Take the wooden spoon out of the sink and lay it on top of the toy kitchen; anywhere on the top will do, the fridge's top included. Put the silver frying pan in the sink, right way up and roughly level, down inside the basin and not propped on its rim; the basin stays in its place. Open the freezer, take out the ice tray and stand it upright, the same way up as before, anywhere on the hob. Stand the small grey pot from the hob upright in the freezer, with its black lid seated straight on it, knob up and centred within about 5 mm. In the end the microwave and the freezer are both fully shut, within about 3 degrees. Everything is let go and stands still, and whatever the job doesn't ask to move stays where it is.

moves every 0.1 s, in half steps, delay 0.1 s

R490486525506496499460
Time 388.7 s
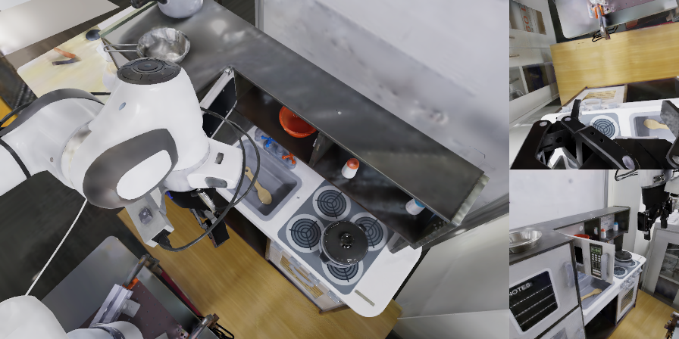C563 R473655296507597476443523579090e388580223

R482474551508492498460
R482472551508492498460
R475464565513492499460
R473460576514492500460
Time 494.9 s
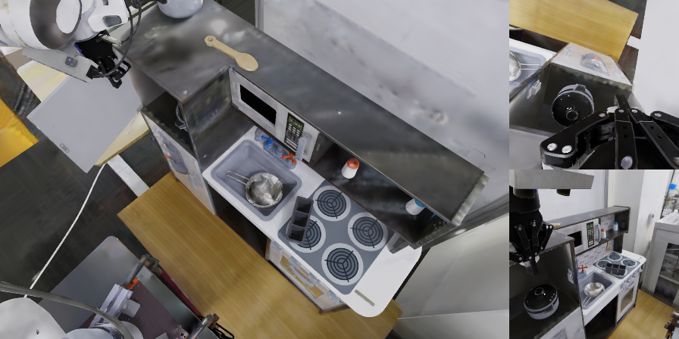C563 R412648384496600506409494540000e407580260

R438474555494494508500
R438478552497496505500
R433480551
R421478552
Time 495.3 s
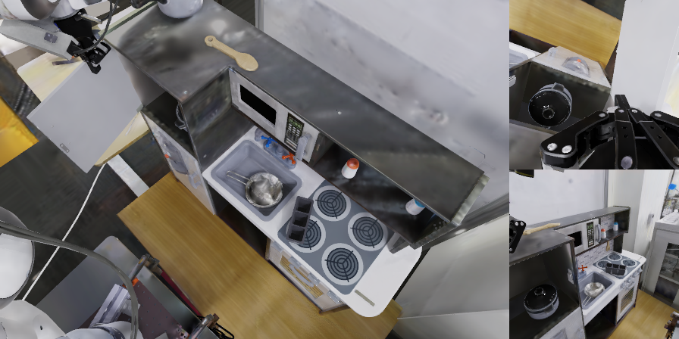C563 R402645390494600503407493536000e411582268

R436482544
R432488546499500502500
R431496548
R433500549
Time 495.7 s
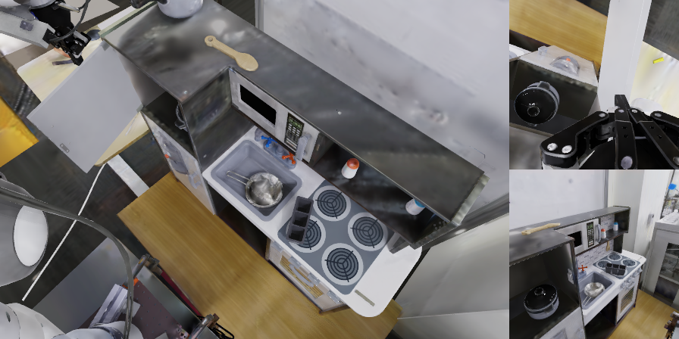C563 R393643394495600503407494536000e411584273

R445522542
R462538535498500503500
R478546529
R488534525
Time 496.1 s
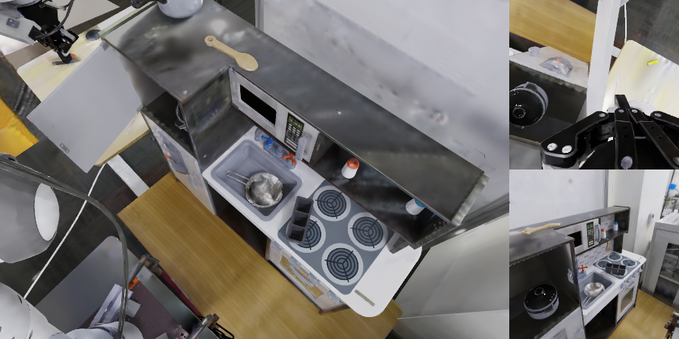C563 R385648397495600501406495535000e411587279

R491530523
R492526519
R493526517
R493526514
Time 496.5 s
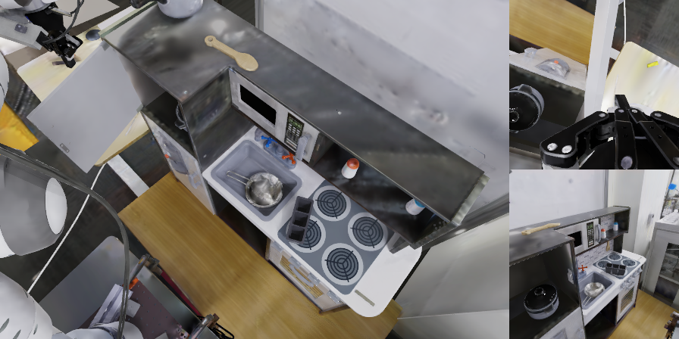C563 R384652398494600500406494535000e412588280

R495526514
R495526514
R498524513
R500522514
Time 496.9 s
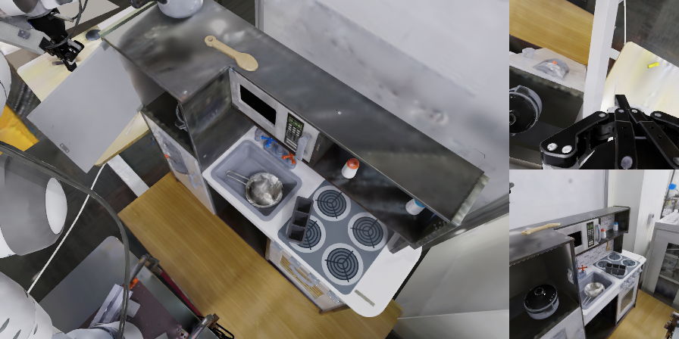C563 R384655398494600500406494534000e412588281

R501516513
R503512514
R503508514
R503506514
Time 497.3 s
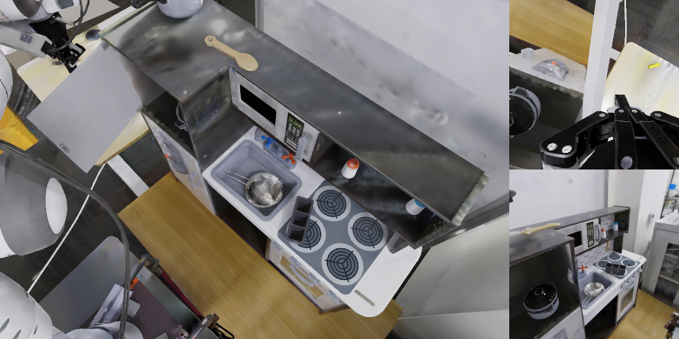C563 R383656398494600500406494534000e412588281

R503504514
R503504514
R502504511
R502504508
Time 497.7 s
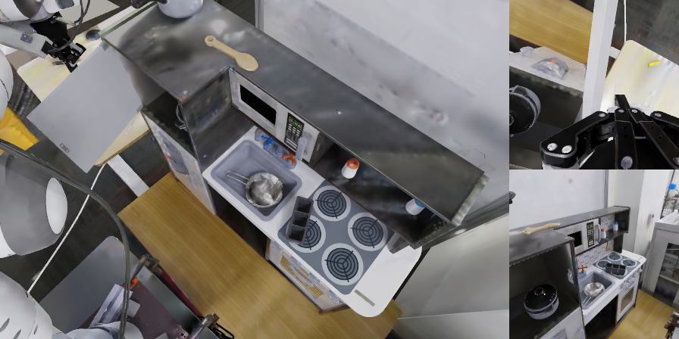C563 R384656399494600501407494535000e412588281

R499502504
hold
hold
hold
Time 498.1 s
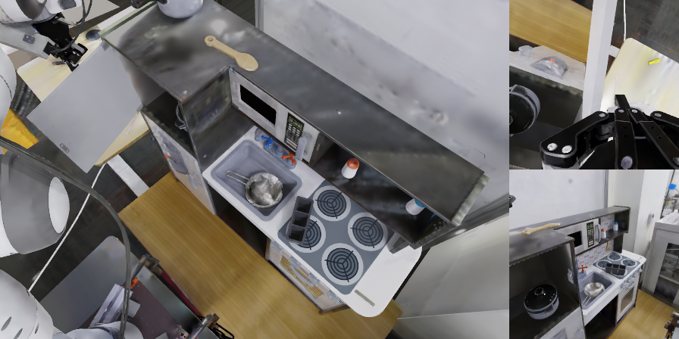C563 R384657400494600502407493536000e413589281

hold
R507498493
R516498487
R527498482
R532498474
R540496462503498499500
R547494452
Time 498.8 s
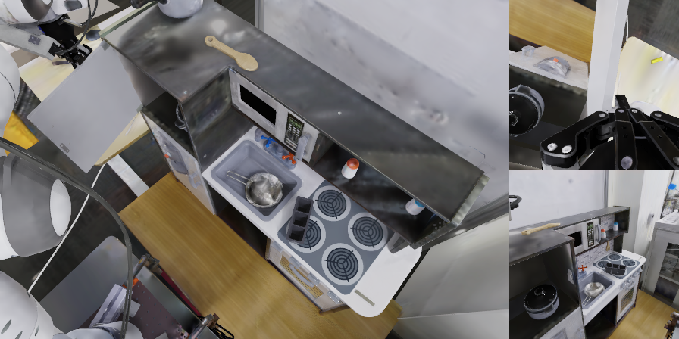C563 R388658399494600502407494537000e413588279

R557494442503496499500
R567494434504496501500
R578496432508498498500
R587498433512500496500
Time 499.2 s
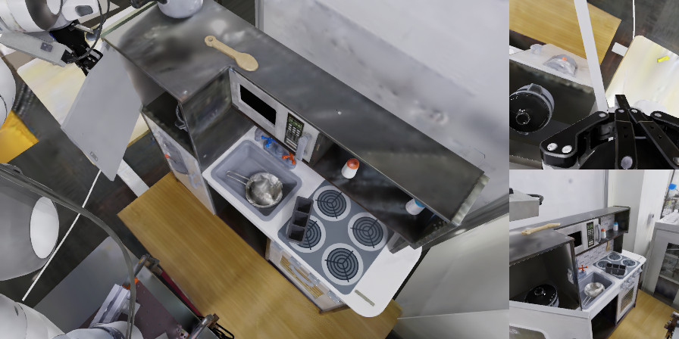C563 R396657395494600505407493536000e412584272

R573498443511502498500
R578498446515504496500
R580498453519504494500
R574496459521504495500
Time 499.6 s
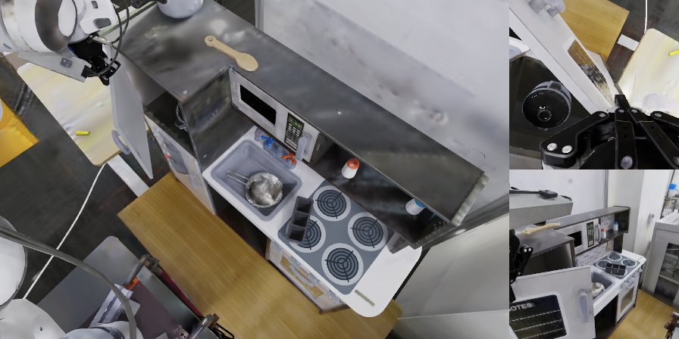C563 R408658390497599512408493538000e409580263

R581496459523506491500
R585492461525508488500
R564490466521506490500
R560490468520504492500
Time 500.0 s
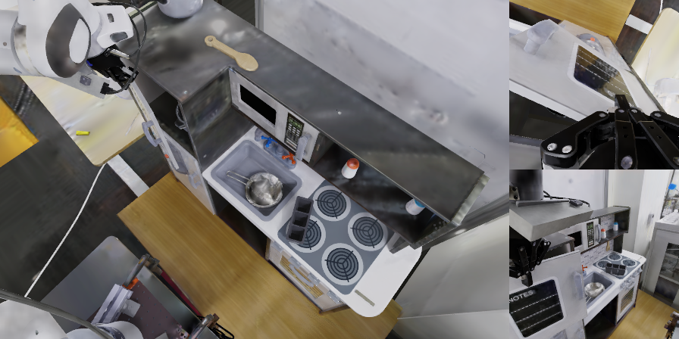C563 R420659387504597522409494541000e404578255

R552488473519504494500
R550488476517504492500
R539488478513504495500
R533488479512502496500
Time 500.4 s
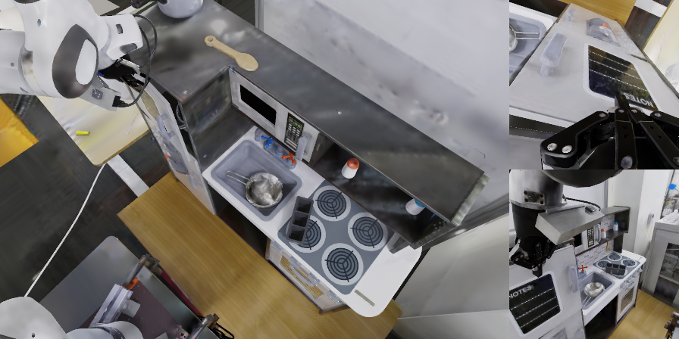C563 R426659386509595529410495543000e401578251

R530486481512502496500
R528486483511502495500
R527486482509502497500
R527486482509500497500
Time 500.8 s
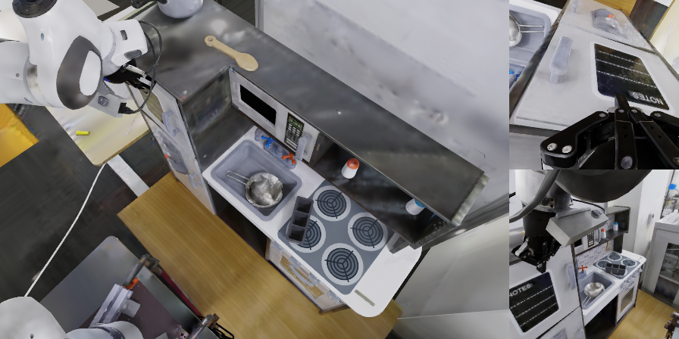C563 R430659386512593534410496544000e399578249

R527486482509500497500
R527486482509500497500
R521486483507500497500
R517484485
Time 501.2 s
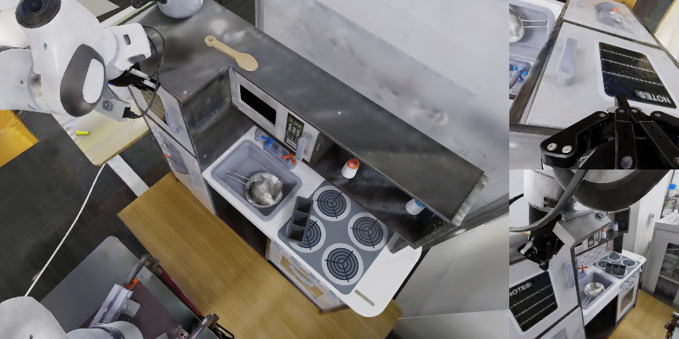C563 R433659385514592536411496545000e399577248

R516484487
R513484487
R513484487
R513484487
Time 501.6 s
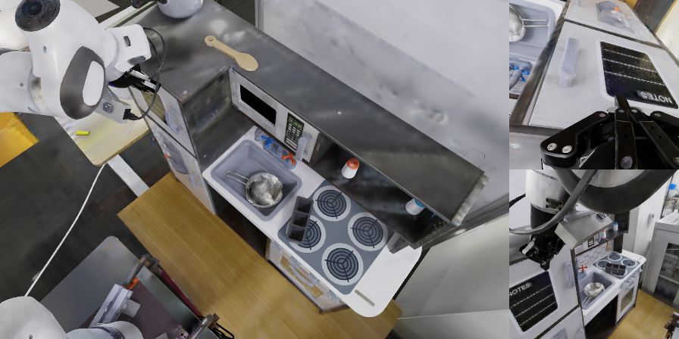C563 R433659385514592537411496545000e398577247

R512484489
R510488492
R505492496
hold
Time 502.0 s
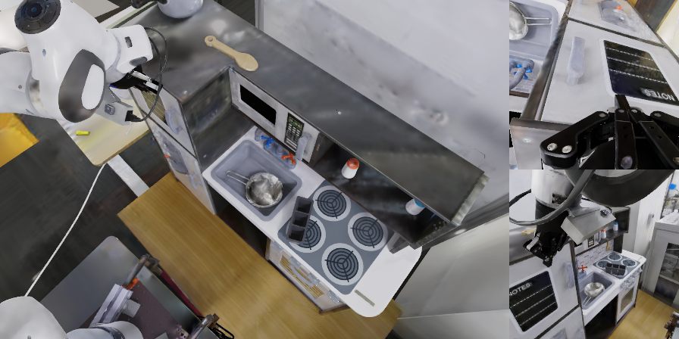C563 R435657383515591538411496545000e397577245

R498502503
R497504505
R497504505
R497504505
R497504505
R497504505
R497504505
R497504505
R497504505
R477486484499500502540
